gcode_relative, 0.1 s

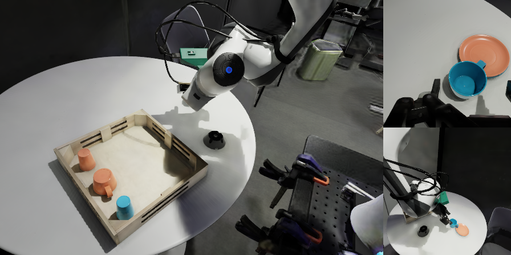R 611 -199 74, 46 -58 -67, -78 -63 1, 79. Camera 323 442 542, 30 -67 -68, -87 -48 10

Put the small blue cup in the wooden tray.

G91 G1 X1.1 Y-1.8 Z-2.9 A0.0 B0.0 C0.0 S79.6
